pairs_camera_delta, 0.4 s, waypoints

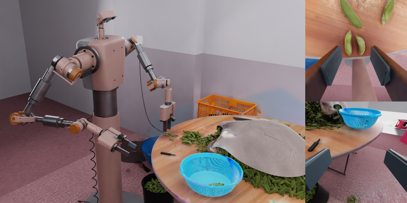R -113 245 1550, 87 45 -20, -35 29 -89, 78. L 90 169 1911, -2 95 30, -50 25 -83, 43. Camera 859, 0 -94 -34

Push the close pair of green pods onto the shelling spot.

R: position x=-1 y=+2 z=+1 | L: position x=+124 y=-8 z=+30 rotation rx=+2.8 ry=-0.7 rz=-1.4 grip=-1
